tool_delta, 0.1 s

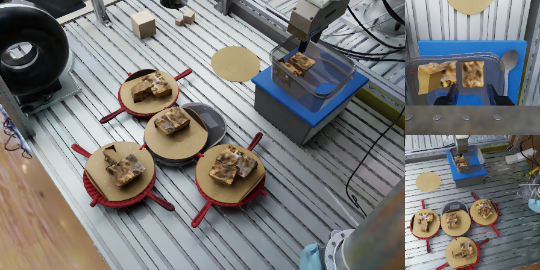R 263 522 648, 0 100 0, 74 -1 67, 41. Camera 729, 2 81 59, 100 -2 0

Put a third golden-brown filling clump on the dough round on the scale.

R500500513500500500501
